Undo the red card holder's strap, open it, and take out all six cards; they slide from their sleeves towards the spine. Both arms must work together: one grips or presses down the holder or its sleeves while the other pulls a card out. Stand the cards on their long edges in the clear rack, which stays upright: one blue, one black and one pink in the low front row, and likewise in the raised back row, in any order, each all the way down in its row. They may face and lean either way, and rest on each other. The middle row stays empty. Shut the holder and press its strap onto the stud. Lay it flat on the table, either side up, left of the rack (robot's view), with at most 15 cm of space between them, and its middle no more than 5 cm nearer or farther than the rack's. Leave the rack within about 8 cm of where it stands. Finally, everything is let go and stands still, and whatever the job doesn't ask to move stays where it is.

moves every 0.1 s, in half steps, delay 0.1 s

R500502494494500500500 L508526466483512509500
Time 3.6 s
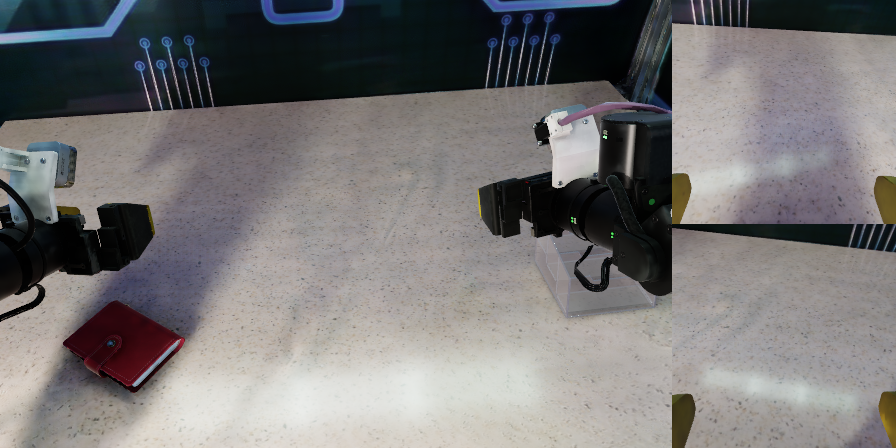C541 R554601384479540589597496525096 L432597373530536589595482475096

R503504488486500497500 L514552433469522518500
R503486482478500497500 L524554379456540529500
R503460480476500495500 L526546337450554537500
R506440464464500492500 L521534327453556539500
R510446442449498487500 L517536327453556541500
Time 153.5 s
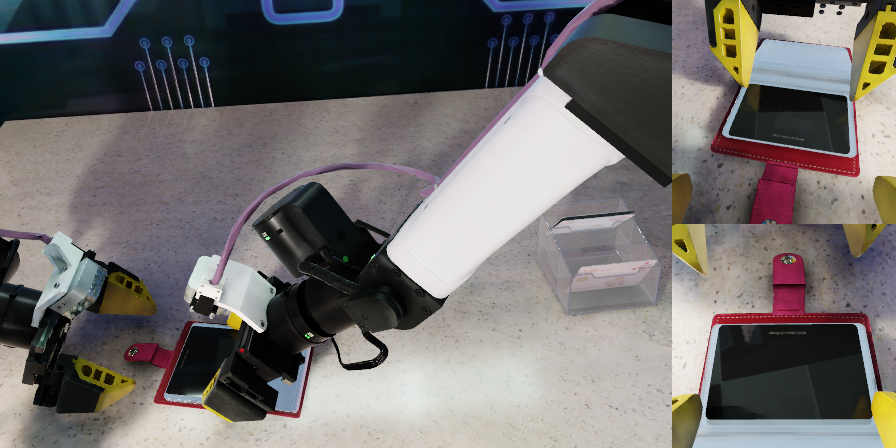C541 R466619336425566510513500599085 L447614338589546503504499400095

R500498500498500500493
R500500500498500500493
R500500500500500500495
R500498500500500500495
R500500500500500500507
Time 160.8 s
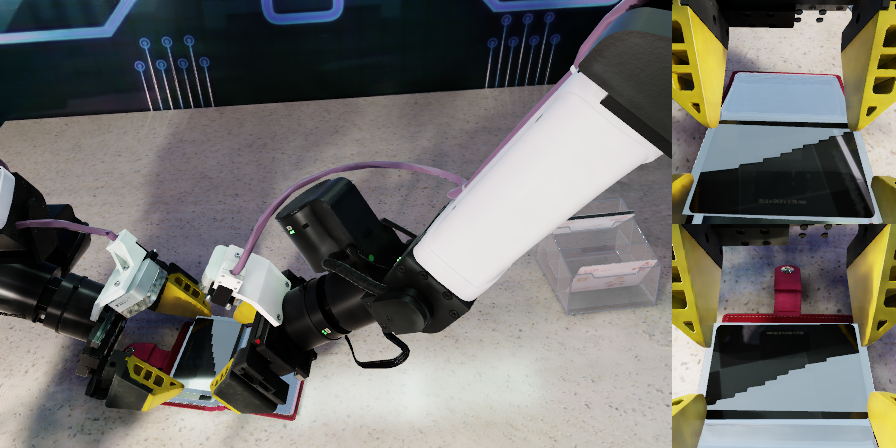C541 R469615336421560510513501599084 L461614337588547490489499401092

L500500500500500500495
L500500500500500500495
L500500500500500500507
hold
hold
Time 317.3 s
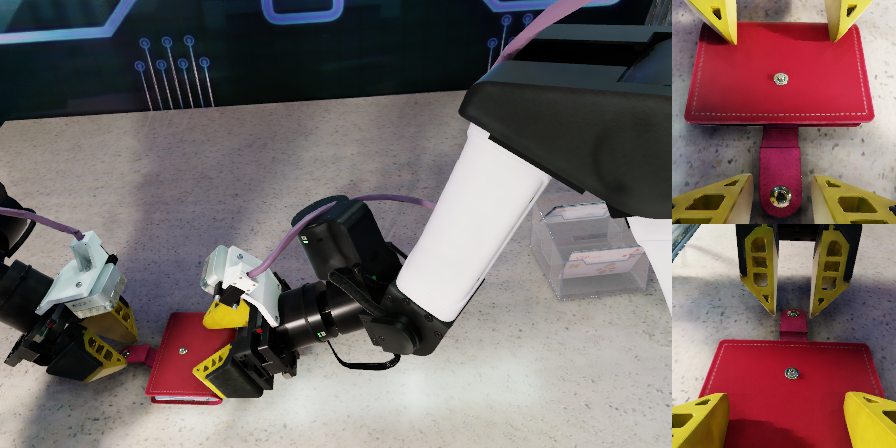C541 R461616337407538499499501600060 L442617339570572496495499400032

R502518498495504492500
R502518498495504492500
R502518498497504492500
R502520498497504492500
R502520498495504492500
R502520498495504492500
R502518498495504492500 L500498502500500500495
R502518498497504492500 L500498502500500500495
R502520498495504492500 L500498502500500500495
R502520498495504492500 L500500500500500500495
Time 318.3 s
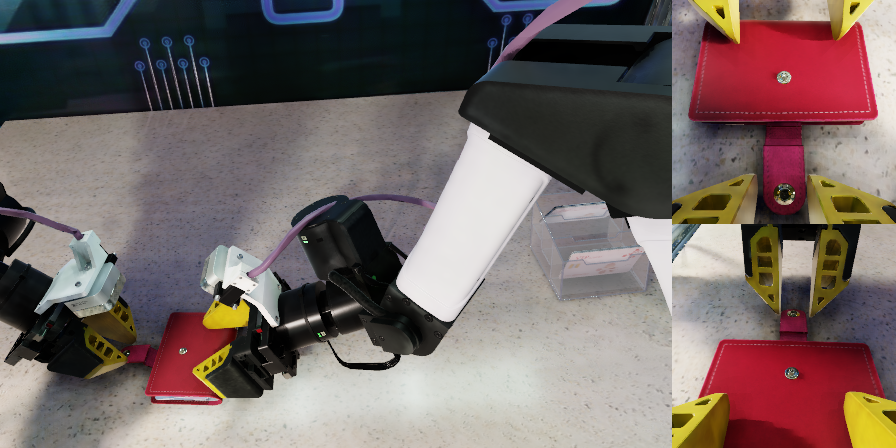C541 R461616337407538499499501600060 L442617339570572496495499400027

R502518498497504492500 L500500498498500500495
R502518498497504492500 L500500500500500500495
R502518498495504492500 L500500502500500500495
R502520498495504492500 L500500502502500500495
R502518498497504492500 L500500504502500500495
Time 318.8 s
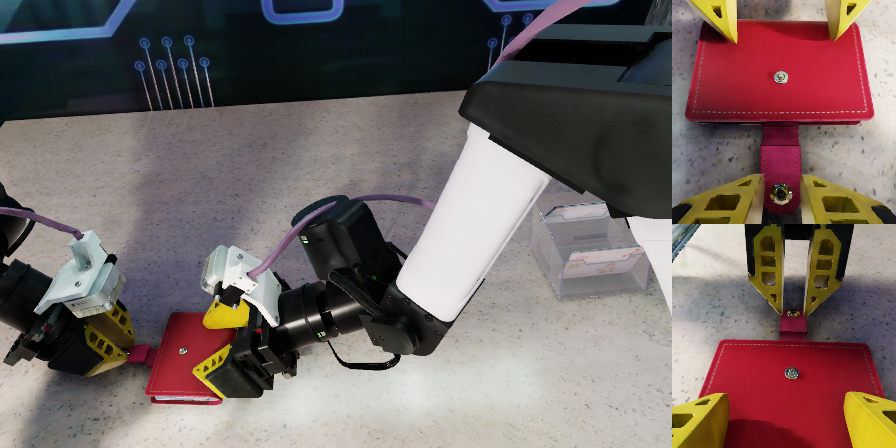C541 R461616337407538499499501600060 L442617339569572495495498400021

R502518498495504492500 L500500504502500500495
R502520498495504492500 L500500504502500500495
R502520498495504492500 L500500502502500500509
R502518498497504492500
R502518496497504492500
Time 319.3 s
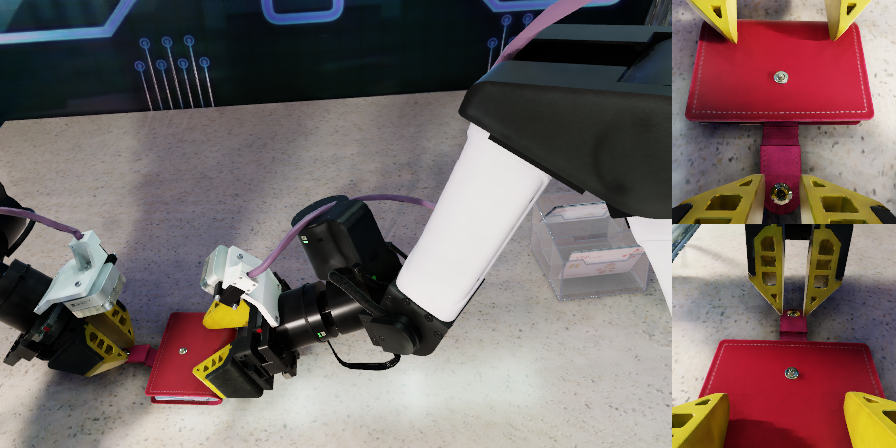C541 R461616337407538499499501600060 L442617339569572495495498400020

R502520498495504492500
R502518498495504492500
R502518498495504492500
R502520498495504492500
R502518498497504492500
R502520498497504492500
R502518498495504492500
R502518498497504492500
R502518498495504492500
R502518498495504492500
R502518498497504492500 L502494500500498500500
R502518498497504492500 L502490498498498500500
R502520498495504492500 L506478498
R502520498495504492500 L510468497
R502520498497504492500 L518460499498496500500
R502518498497504492500 L528452502
R502520496495504492500 L538448502498494496500
R504520498495504492500 L550446503498494492500
R504520498495504492500 L560448504501496488500
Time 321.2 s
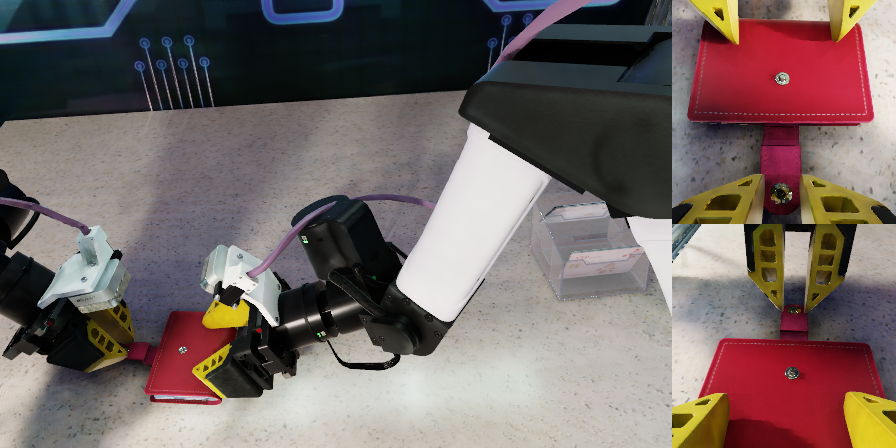C541 R461615337407538499499500600060 L442616339565576496496498400020

R504520496495504492500 L572450504503496484500
R502520496495504492500 L580456503503498478500
R502520496495504492500 L586462501504498474500
R502520496495504492500 L592474498502502470500
R502518496495502492500 L598484498504504468500
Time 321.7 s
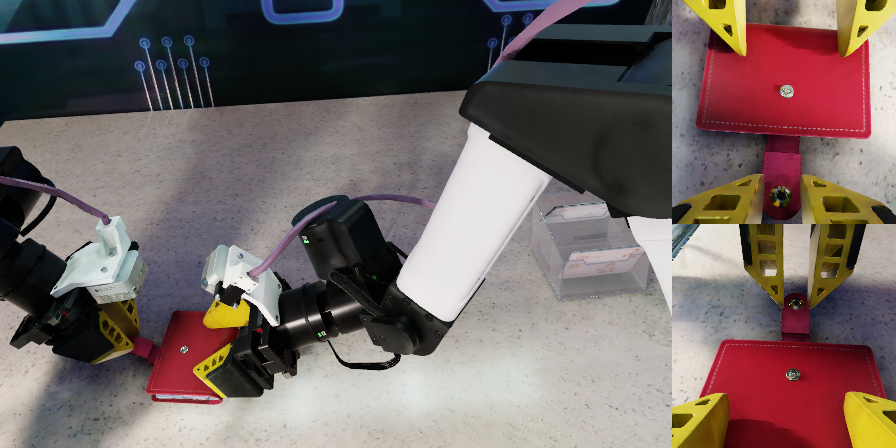C541 R461616337407538499499501600060 L444613340558582499500498400021

R502520496495502492500 L597494494502506466500
R502520496495502492500 L579504491500506472500
R502520496495504492500 L555508487497504480500
R502518496495502492500 L541512487497504486500
R502518496495502492500 L531512486495504488500
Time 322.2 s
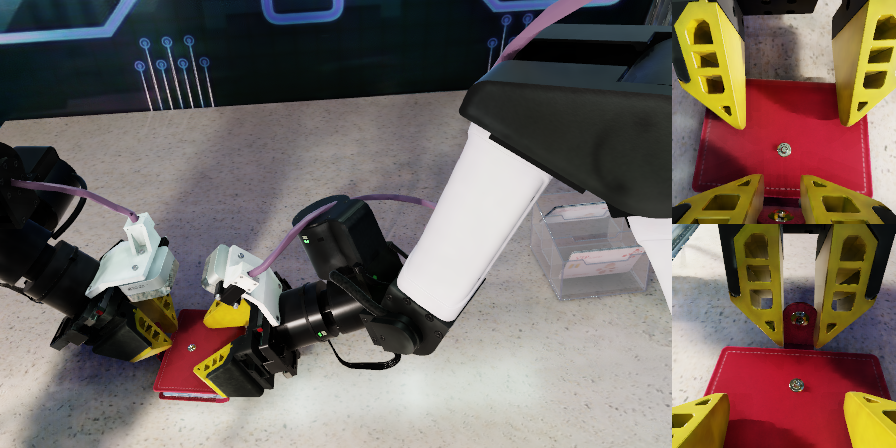C541 R461616338407538499499500600060 L454612340566575499498500400021

R502518496497502492500 L529512486495504490500
R502518496497502492500 L525512488495504492500
R502518496497502492500 L523512487494504494500
R502518496497502492500 L523512487494502494500
R502518496495502492500 L521512487494502494500
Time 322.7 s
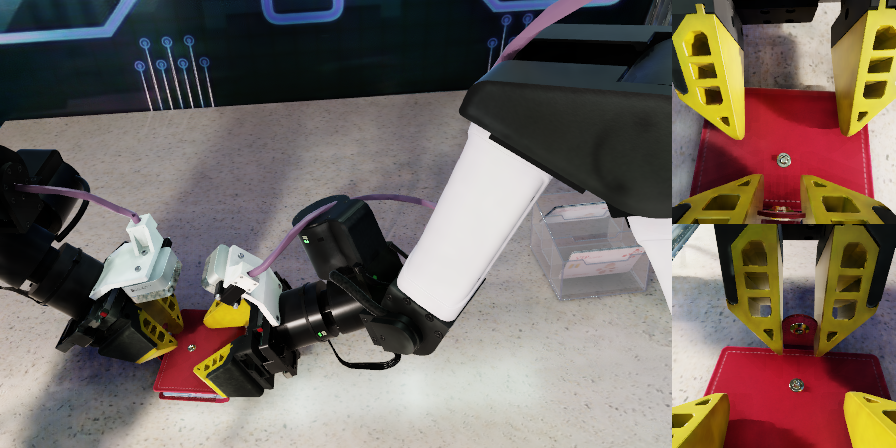C541 R461616338407538499499500600060 L455613339568574499497501400021

R502518496497502492500 L517510487494502496500
R502518496497502492500 L515510487494502496500
R502518496495502492500 L515510487494502498500
R502518496495502492500 L513508489494502498500
R502518496497502492500 L511508489494502498500
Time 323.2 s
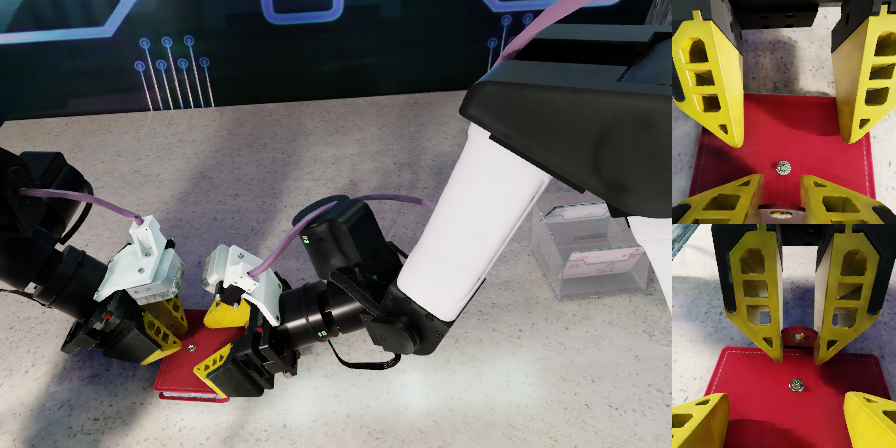C541 R461616338407538499499500600060 L457613339569573499497501400021

R502518496497502492500 L509508489494502498500
R502518496497502492500 L507506488494502498500
R502518496497502492500 L507506488
R502518496495502492500 L505506488
R502518496497502492500 L503504488
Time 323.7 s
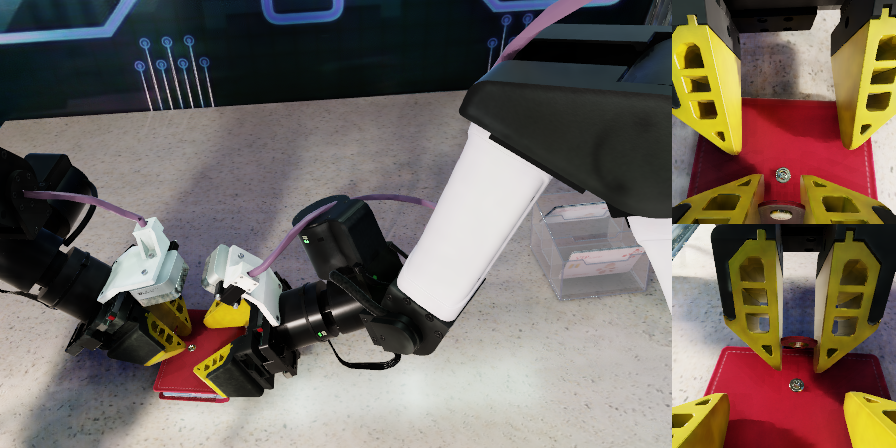C541 R461616338407538499499500600060 L458613339569572498496501400021

R502518496497502492500 L503504490
R502518496497502492500 L500502492
R502518496495502492500 L500502492
R502518496497502492500 L498500492
R502518496497502492500 L498500492
R502518496497502492500 L498500494
R502518496497502492500 L498500494
R502518496497502492500 L498500494
R502518496497502492500 L498500494
R502518496497502492500 L498500494
R502518496495502492500 L498500494
R502518496497502492500 L498500494496498502523
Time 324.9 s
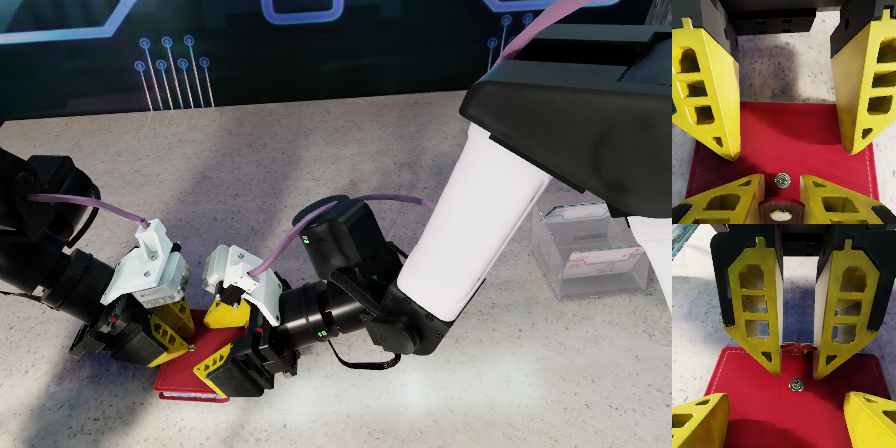C541 R461616338407538499499500600060 L458614339570572498496501400021

R502518496497502492500 L498500494496498502523
R502518496497502492500 L496498494498500502513
R502518496497502492500 L496494502502502500500
R502518496497502492500 L488484503504506500514
R502520496495504492500 L482474501504512500514
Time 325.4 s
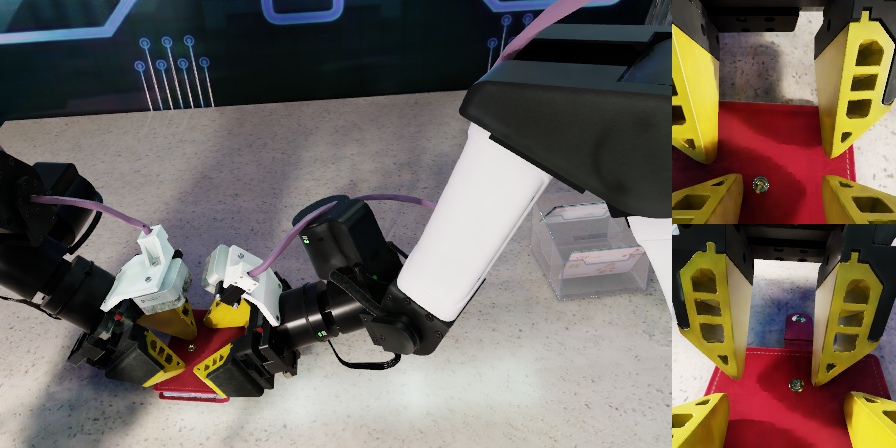C541 R461616338407538499499500600060 L458614335570571493496495400049

R502520498495504490500 L459470513508514500540
R504520498495506490500 L436466530514512499539
R504512500497510488500 L423482539518506499523
R506504504497516486500 L426498535516504501500
R506496504497518486515 L448504525514504503500
